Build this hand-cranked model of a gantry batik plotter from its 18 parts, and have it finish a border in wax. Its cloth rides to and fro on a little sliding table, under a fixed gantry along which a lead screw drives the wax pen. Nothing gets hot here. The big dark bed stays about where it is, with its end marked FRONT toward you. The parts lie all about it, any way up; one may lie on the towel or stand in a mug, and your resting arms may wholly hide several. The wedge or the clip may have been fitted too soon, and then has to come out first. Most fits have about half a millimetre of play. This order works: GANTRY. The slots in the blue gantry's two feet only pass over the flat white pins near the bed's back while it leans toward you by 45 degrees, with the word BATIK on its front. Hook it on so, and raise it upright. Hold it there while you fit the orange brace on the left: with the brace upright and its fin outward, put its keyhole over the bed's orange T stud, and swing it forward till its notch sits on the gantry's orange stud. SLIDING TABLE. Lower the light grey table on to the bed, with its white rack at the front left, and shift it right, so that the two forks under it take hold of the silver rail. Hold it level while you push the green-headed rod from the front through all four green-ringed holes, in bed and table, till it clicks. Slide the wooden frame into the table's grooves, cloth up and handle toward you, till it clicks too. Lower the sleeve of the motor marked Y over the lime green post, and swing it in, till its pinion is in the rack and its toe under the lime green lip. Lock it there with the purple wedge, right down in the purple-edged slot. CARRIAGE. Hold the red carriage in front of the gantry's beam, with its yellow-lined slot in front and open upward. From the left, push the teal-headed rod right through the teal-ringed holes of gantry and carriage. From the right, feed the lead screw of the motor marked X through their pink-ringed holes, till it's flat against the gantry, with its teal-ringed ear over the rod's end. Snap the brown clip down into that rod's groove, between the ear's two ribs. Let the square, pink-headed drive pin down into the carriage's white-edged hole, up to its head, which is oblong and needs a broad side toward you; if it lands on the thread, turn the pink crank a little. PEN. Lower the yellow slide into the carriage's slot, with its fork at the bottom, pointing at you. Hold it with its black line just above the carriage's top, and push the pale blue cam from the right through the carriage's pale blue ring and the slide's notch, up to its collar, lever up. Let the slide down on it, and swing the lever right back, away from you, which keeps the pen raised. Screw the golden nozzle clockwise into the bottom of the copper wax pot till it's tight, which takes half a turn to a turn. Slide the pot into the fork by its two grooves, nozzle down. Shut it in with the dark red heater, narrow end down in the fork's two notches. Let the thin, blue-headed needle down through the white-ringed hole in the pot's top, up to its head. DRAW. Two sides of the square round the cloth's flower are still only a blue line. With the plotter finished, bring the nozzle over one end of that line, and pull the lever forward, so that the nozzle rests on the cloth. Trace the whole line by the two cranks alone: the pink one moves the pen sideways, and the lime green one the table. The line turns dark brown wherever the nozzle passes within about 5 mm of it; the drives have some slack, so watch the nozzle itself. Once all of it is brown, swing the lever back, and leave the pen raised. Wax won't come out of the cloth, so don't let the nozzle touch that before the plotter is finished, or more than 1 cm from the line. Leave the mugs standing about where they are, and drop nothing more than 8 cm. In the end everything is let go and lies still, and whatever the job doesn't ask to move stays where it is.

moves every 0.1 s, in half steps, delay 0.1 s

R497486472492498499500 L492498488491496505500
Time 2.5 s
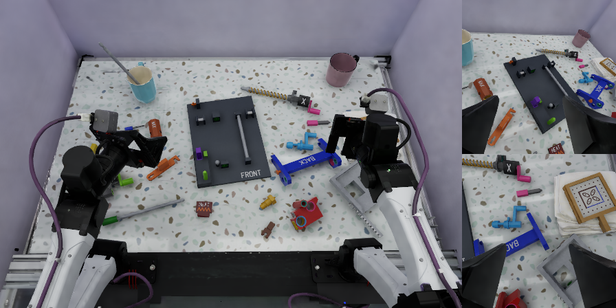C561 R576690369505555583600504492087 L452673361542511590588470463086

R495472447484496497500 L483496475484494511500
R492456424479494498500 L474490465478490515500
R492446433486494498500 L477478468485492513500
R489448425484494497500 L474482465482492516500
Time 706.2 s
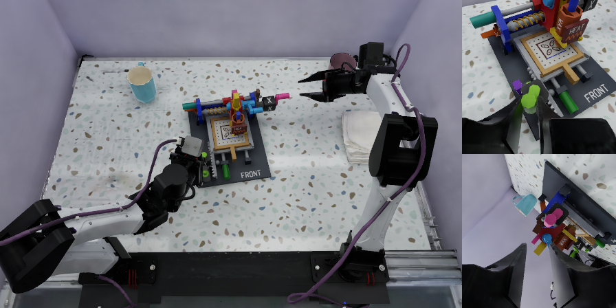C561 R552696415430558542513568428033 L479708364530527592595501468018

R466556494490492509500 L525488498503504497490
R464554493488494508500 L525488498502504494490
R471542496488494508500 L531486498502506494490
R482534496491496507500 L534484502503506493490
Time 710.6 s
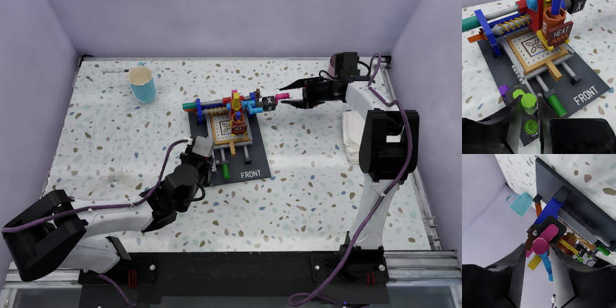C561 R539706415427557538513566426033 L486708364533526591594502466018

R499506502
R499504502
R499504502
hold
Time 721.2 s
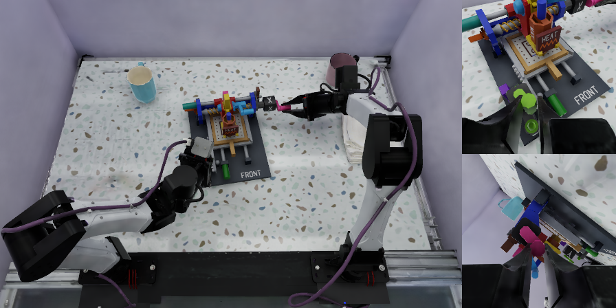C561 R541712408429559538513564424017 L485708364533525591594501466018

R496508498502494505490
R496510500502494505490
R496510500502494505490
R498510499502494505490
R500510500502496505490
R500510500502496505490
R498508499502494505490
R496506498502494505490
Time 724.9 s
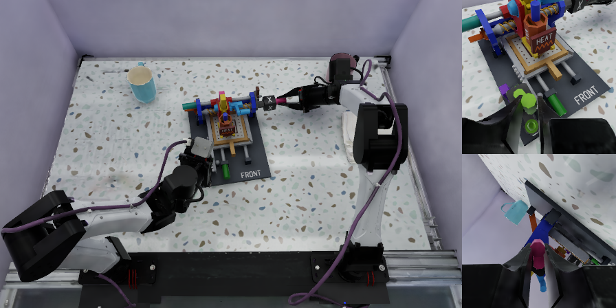C561 R539716420425557535513564425017 L485708364533525591594501466018

R499454523502506496490
R499450517502506496490
R500440515504506495490
R503434514507506494490
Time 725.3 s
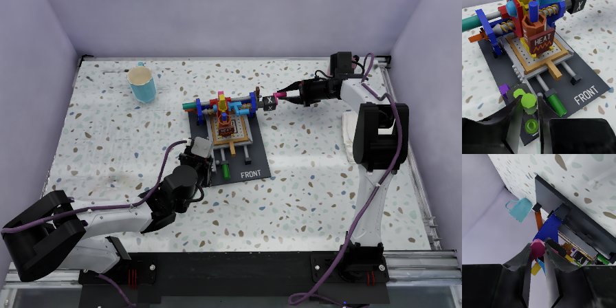C561 R539712421425556535513564424017 L485708364533525591594501466018

R505428513509506495490
R512438503509506495490
R516442494506506496490
R515438487508504497490
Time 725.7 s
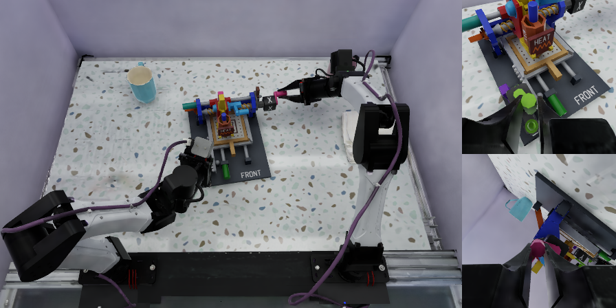C561 R539710421425557534513563423017 L485708364533525591594501466018

R511438481510504498490
R511442479512504498490
R511446481514504497490
R511456481514504497490
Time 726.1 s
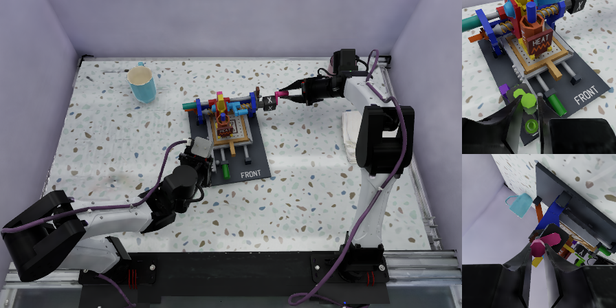C561 R539707417425557535513564424017 L485708364533525591594501466018

R510462482514502497490
R511468481512502498490
R511472481510502498490
R511478481510502498490
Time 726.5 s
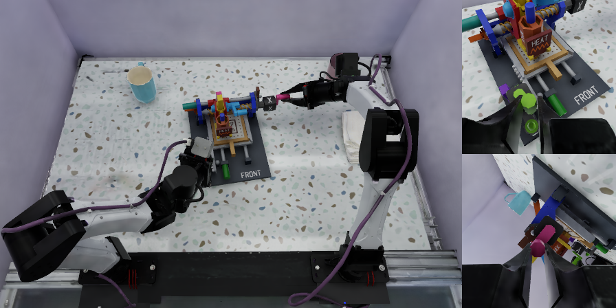C561 R540707414425556536513565425017 L485708364533525591594501466018

R511482481510502498490
R510488482508502497490
R510490482506502496490
R510490487506502496490
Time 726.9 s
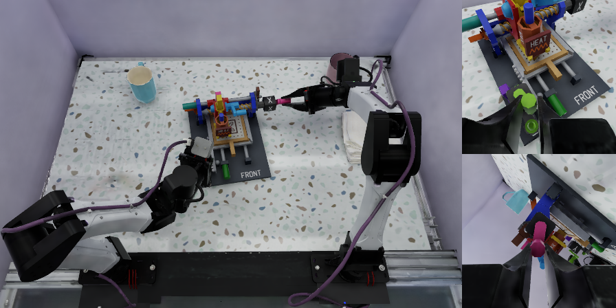C561 R540708411425555536512566426017 L485708364533525591594501466018

R507494490503502497490
R504496495502502496490
R502498496500502496490
R499504497498504495490
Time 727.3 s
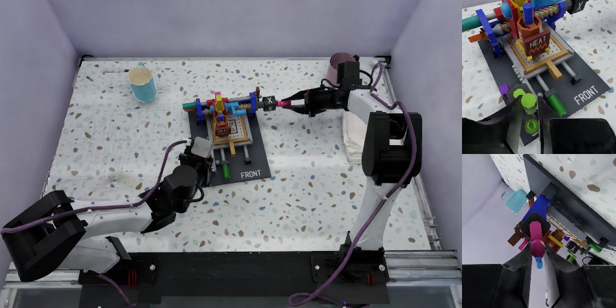C561 R541709410425555536512566426017 L485708364533525591594501466018

R501502498498504495490
R503502497498504495490
R503502497496504494490
R503502497496504494490
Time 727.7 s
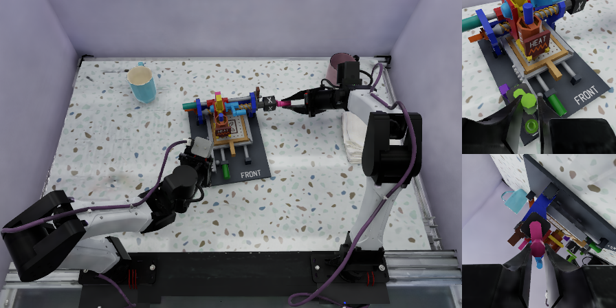C561 R541709410425555536512566426017 L485708364533525591594501466018

R503502497496504494490
R505502498496504494490
R505502498496504494490
R503502497498504495490
R504502500498504495490
R504500502500504496490
hold
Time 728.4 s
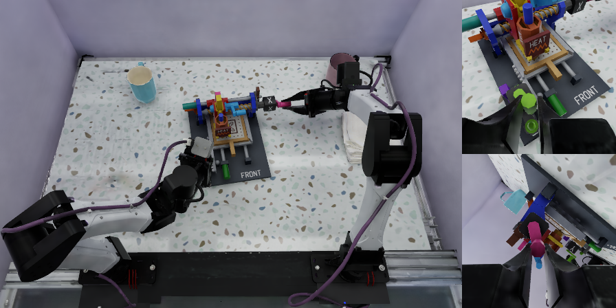C561 R541709410425556536512565425017 L485708364533525591594501466018

R503500503
R503500503
R503500503
R503500503
